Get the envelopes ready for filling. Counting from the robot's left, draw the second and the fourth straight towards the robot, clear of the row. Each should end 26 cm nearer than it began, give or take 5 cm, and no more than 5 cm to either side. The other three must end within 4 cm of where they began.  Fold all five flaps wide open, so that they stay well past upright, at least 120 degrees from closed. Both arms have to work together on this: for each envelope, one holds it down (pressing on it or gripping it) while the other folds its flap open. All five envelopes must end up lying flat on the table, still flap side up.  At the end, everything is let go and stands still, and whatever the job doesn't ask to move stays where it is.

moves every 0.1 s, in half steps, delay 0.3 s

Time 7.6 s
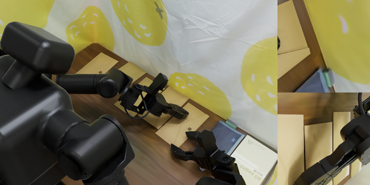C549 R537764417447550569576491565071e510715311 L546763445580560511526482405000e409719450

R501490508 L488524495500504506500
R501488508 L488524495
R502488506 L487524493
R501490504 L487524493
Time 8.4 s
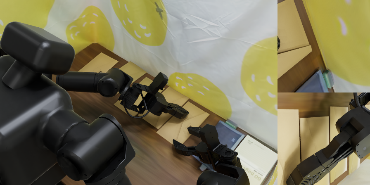C549 R538761420447550569576491565071e512714313 L546763445580560511526482405000e409717452

R499492503 L488524495
R501492502 L488524495
R506490500499516498500 L488524495
R510486497500530494500 L488524495
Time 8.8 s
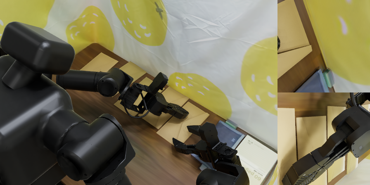C549 R537760420447550569576491565071e511714311 L546763445579560510526482405000e409716454

R504488501502532493500 L488524495
R502490508502532493500 L488524495
R506496525502532493500 L488524495e499492511
R507502536502532493500 L488524495e500492513
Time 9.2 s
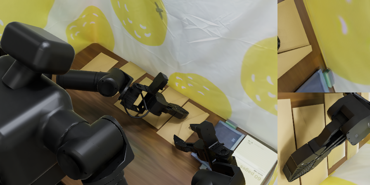C549 R540757421461551577585487551071e507715307 L546763445579560510526482405000e409716454

R508508544503532495500 L488524495
R506514544503532495500 L488524495
R505520536503532495500 L488524495
R503524529503532495500 L488524495
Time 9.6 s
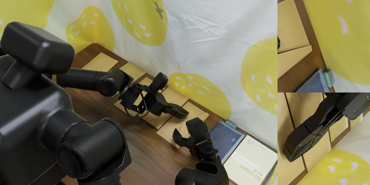C549 R543757428484551584594481529071e497718305 L546763445579560510526482405000e410715455

R500524515501518497500 L488524495
R499522504 L488524495
R515514493 L488524495e499494509
R520506490 L488524495e499492511
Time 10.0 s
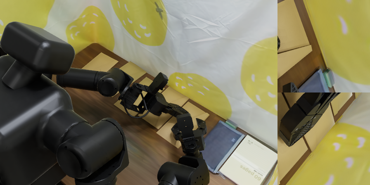C549 R545761434503550586597477510071e490721307 L546763445579560510526482405000e410714456

R517500488 L488524495
R510492491 L488524495
R508488491 L488524495
R510484491 L489524497
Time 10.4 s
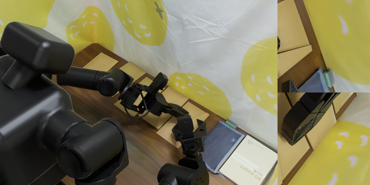C549 R547762433503550587597477510071e490722308 L546763445580560510526482405000e410713457

R513486488 L489524497
R515486487 L488524495
R518488484 L488524495
R521488481 L489524497
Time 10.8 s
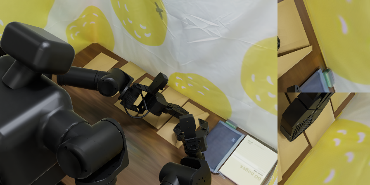C549 R548759432502550587597478510071e491721307 L546763445580560510526482405000e410713457

R526490475 L489524497
R529492472 L489524497e499494509
R534500468 L489524497e499492509
R534504468 L487524498
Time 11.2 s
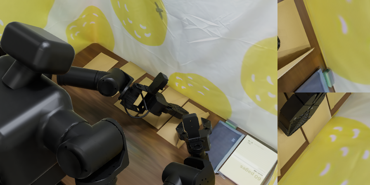C549 R550755430502549587597478511071e492720306 L546763445580560510526482405000e410713457

R529508472 L487524498
R524508476 L487524500
R522516476 L492516501
R522518478 L496510501
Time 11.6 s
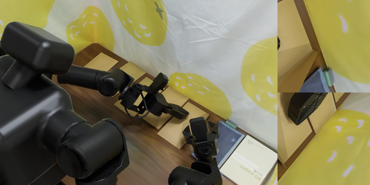C549 R557755424503550587597477510071e493719304 L546763445580560510525482405000e411712458

R516500484 L496506501
R510478491 L496502499
R493468490500496500500 L496492499
R479472486501494502500 L497482499
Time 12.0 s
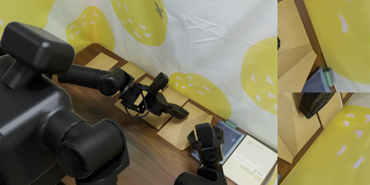C549 R560757421503550586597478510071e494718303 L546763445579561510526482405000e411711458

R480486483 L500478500
R485496486498496501500 L500478500
R486500490 L500484500e500488513
R489498493498496501500 L500484500e502486514
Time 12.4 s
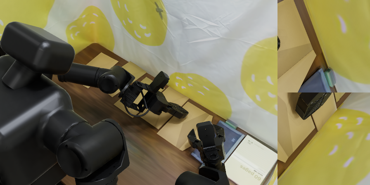C549 R558751420501550587597478512071e494717301 L546761445578562510526482405000e411710459

R489498493 L500484500
R491498490501498502500 L499486498
R491498492 L501490497
R496500495 L502494499
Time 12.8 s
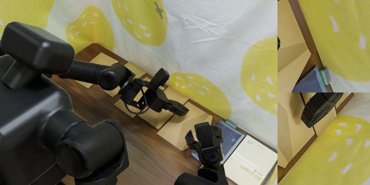C549 R556751418498550586596478515071e493716300 L546758445578562510526482405000e411709461

hold
hold
hold
hold
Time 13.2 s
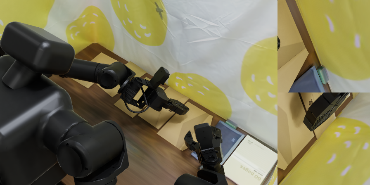C549 R555751417497550587597479515071e494716299 L546756445578562510526483405000e410708462

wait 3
R473504515499486503500 L482500523499496498500
R448506529497474505500 L464500545499494498500
R441510538497472505500 L452506561500492500500
R441512540499476503500 L454504559500492500500
R437514539499476504500 L455504558498494501500
R458510526499484503500 L468504539
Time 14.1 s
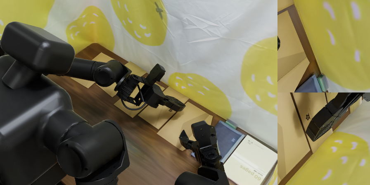C549 R547752421484551585594482528071e496716301 L540756452578562512529482406000e405708465

R460512525499484503500 L474506531499496498500
R449518531497480503500 L475512527499494498500
R438520536497476505500 L470520537498492501500
R460512525499484503500 L481512525
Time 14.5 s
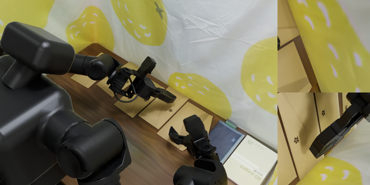C549 R536754427472551581590485540071e500716305 L534757461578561514532482407000e398708468

R467514521501484502500 L486512517
R467518521499480503500 L489514512500498500500e489514491
R469520520499480503500 L488518514e488514489
R478512517499486503500 L492516507498496501500
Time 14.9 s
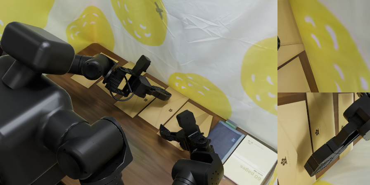C549 R526757433460550576584488552071e503718309 L530759466577562516535481408000e394708468

R483512512499488503500 L492516502
R485512511499488503500 L494520500
R488512510498488501500 L493520498
R490508509500490500500 L493520498
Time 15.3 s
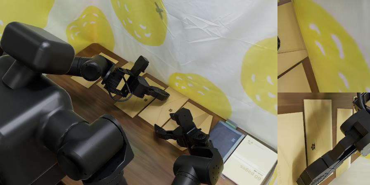C549 R520761436449550570577491563071e507718315 L528762468577562518537481409000e392710467

R494504506 L493518498
R497508503 L493516498
R498512501 L493516498
R500516500 L493516498
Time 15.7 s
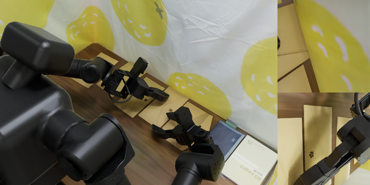C549 R519762437445550567574491567071e508719318 L528763468577561518537481409000e392711466

R500510500 L493516498
R500506500 L493516498
R500506500 L492516496
R502506499 L492516496
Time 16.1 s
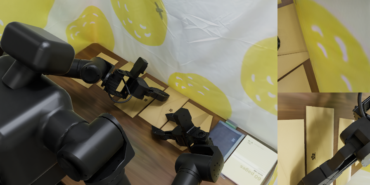C549 R518764437445550567574491567071e508719319 L528763468577561518537481409000e392711466

R502506499 L492516496
R500506500 L492516496
R500506500 L491516497
R500506500 L491516497
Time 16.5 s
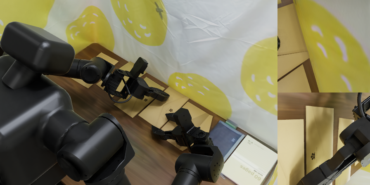C549 R518764437445550567574491567071e508719319 L528763468578560518537481409000e392711466

R499504498 L492516496
R499504498 L492516496
R501506497 L492516496
R501504497 L492516496
R499504498 L491516497
R499504498 L491516499
R509502508 L492516496
R516498516 L492516496
R519498521 L492516496
R519498521 L491516497
R511496515 L491516497
R507492510 L492516494
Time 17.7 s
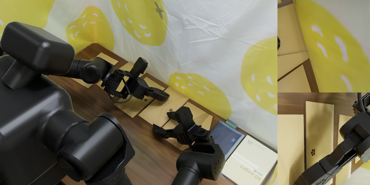C549 R521764439445550567574491567071e509719321 L528763468578560518537481409000e392711466

R502490506 L492516496
R502488506 L492516496
R501484508 L492514496
R501482508 L492514496
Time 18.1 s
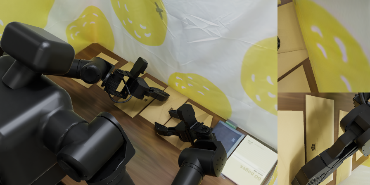C549 R522764441445551566574492567071e510719324 L528763468578560519537481409000e392711466

R501480508 L492514496
R501480508 L492514496
R502480508 L492514496
R502482508 L492514496
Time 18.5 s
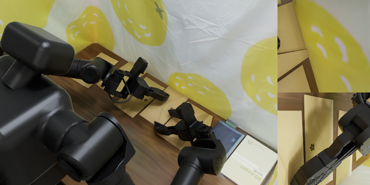C549 R521763441445551566574492567071e510719324 L528763468578560519537481409000e392711466

R502482508 L492514496
R502482506 L492514496
R508478504503514497500 L492514496
R513476502505526494500 L492514496
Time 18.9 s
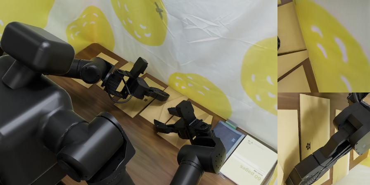C549 R521761443445551567574492567071e510719322 L528763468578560519537481409000e392711466

R508480504504530492500 L492514496
R506482513504532492500 L492514496
R505486530505532494500 L492514496
R506492540505532494500 L492514496
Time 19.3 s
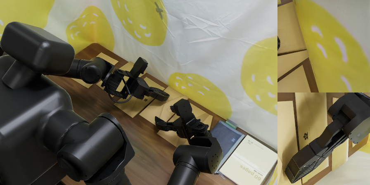C549 R523759444458552575583488555071e506720319 L528763468578560519537481409000e392711466

R504498547505530494500 L492514496
R503504549506530494500 L492514496
R503512541506532494500 L492514496
R500516532505530494500 L492514496
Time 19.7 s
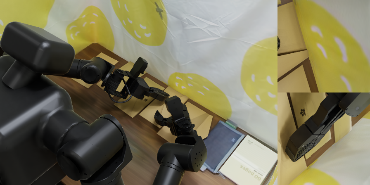C549 R526759451481552583593482533071e497724318 L528763468578560519537481409000e392711466

R500516515502516499500 L492514496
R502514508 L492514496
R516506497e521494493 L492514496
R524506490e525490488 L492514496
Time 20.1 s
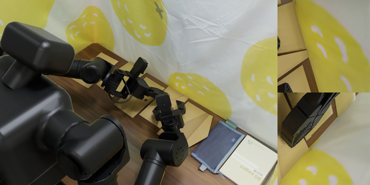C549 R527762457499550586596478514071e490727322 L528763468578560519537481409000e392711466

R521498487 L492514496
R514492491 L492514496
R510486493 L492514496
R512480492 L492514496
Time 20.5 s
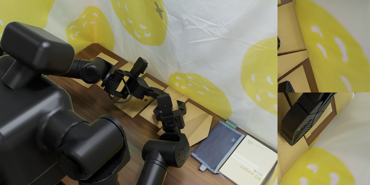C549 R530762456499550587596478514071e491726321 L528763468578560519537481409000e392711466

R516478491 L492514496
R518480490 L492514496
R523480486 L492514496
R526480483 L492514496
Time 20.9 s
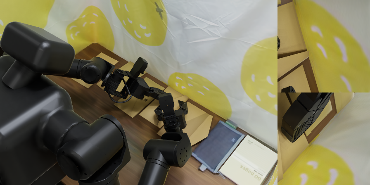C549 R531759455498550587597478514071e492726320 L528763468578560519537481409000e392711466

R529482480 L491514499
R529484480 L489514499
R533492477 L488514502
R532496475 L486514502
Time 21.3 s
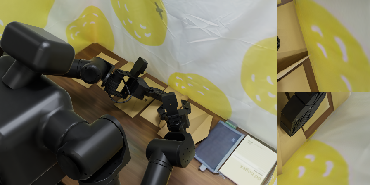C549 R534756453498550587597478514071e494725318 L528763468578560518537481409000e392711466

R527500479 L487514504
R524500482 L485514505
R522504483 L491508505
R520504485 L497502505
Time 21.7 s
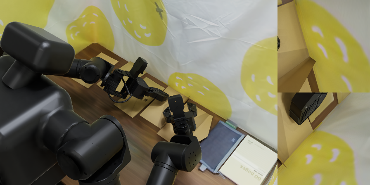C549 R539756449499550586597478514071e495724317 L528763468578560518536480409000e392711467

R515490489 L497500505
R510474493 L497496505
R495464491502498499500 L497486505
R481466487502494499500 L499474504
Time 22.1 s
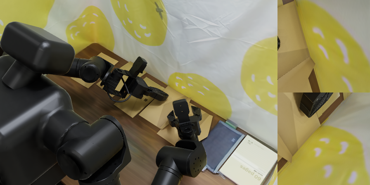C549 R543758446499551586597478514071e496723315 L527763468577561518537480409000e391710467

R479476486500492500500 L502470506
R486486490 L506468506
R489490493501496502500 L504472507
R490490495 L504474507
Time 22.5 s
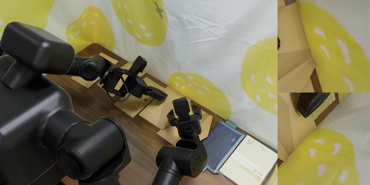C549 R540753443497551586596478516071e496722313 L526761468576563518537481409000e391710468

R492490494502496499500 L504474507
R489490493 L504474505
R492492494 L504478505
R496490499 L504484507
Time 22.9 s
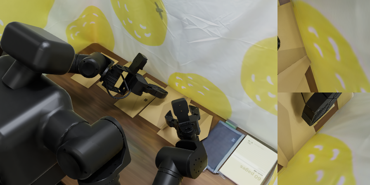C549 R538752442495551586596479518071e496721311 L526758468576563518537481409000e391709468

R501492502 L504488507
R501492502 L504488507
R501492502 L504488507
R501490502 L504488505
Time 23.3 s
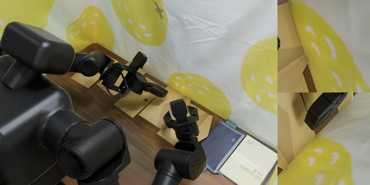C549 R537752441494551586596479519071e495721310 L527757468576562518537481409000e391708469

R501492502 L501492504
R501496502 L501496502
L501496502
hold
hold
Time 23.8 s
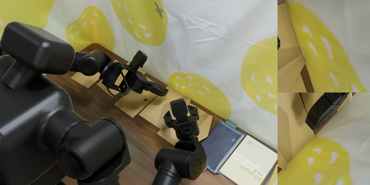C549 R537751441494550586596479519071e495721310 L527756469576562518537481409000e391708469

hold
hold
L503496495499502498500e501504497
L510484480500506494500e501512489
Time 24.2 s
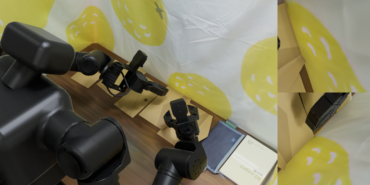C549 R537751441494550586596479519071e495721310 L527756469576562518537481409000e391709469

L519470460499512492500e503526476
L523456447496516489500e505538463
L519444454495514485500e502544453
L508446472498510486500e497550444
L492456496496504489500e494552435
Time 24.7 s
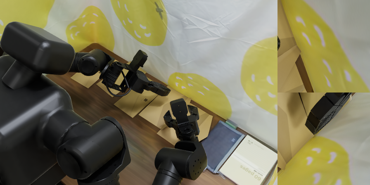C549 R537751441494550586596479519071e495721310 L530750463581557513529480407000e391713464

L474474523496498493500e488552428
L452498549494490500500e484548423
L435520565491484505500e482544422
L418540572490480507500e478538425
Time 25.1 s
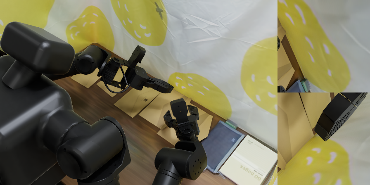C549 R537751441494550586596479519071e495721310 L529741462586551509523477405000e390722453

L407556569489480512500e476530430
L407560557487480512500e479522440
L423550543488484510500e483516453
L450534522492490507500e491508471
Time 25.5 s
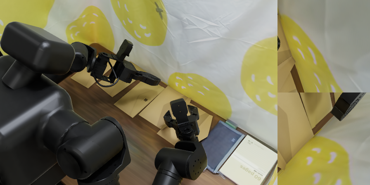C549 R537751441494550586596479519071e495721310 L511749478580557517538474411000e386729438

L479514507495496504500e498504486
L495504497
hold
L503500497
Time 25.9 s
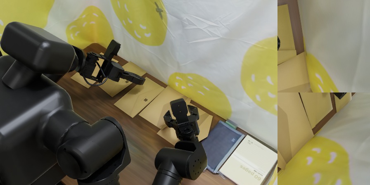C549 R537751441494550586596479519071e495721310 L503755482576562519544472415000e384731433

L501502497
L501502496
hold
hold
hold
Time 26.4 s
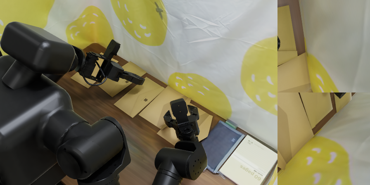C549 R537751441494550586596479519071e496721310 L503755482576562519544472415000e384732432

hold
R477502505499490503500 L500518500
R453504511497480505500 L500538500
R436508516497478505500 L497540499
R430510518499480504500 L497528497e475496514
R435512514499482504500 L500516500e477494520
R437514514499482504500 L495522504
